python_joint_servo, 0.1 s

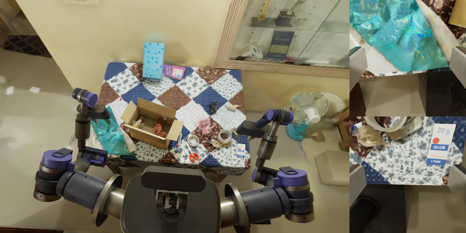R joints 119 -77 -66 -107 14 138 1, 416 -398 212, 3 14 -99, -4 -99 -14, 69. L joints 54 82 -95 -106 -17 138 -18, 442 456 228, 4 -11 -99, -4 -99 11, 69. Camera -133 -1 1391, 49 2 -87, 7 -100 2
right.servo_j([2.080, -1.345, -1.151, -1.872, 0.243, 2.413, 0.023])
right.gripper.move(0.069)
left.servo_j([0.947, 1.432, -1.659, -1.856, -0.297, 2.415, -0.309])
left.gripper.move(0.069)

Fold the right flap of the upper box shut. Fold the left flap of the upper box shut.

right.servo_j([2.100, -1.434, -1.147, -1.876, 0.296, 2.379, 0.134])
right.gripper.move(0.052)
left.servo_j([0.897, 1.427, -1.732, -1.821, -0.363, 2.392, -0.271])
left.gripper.move(0.052)
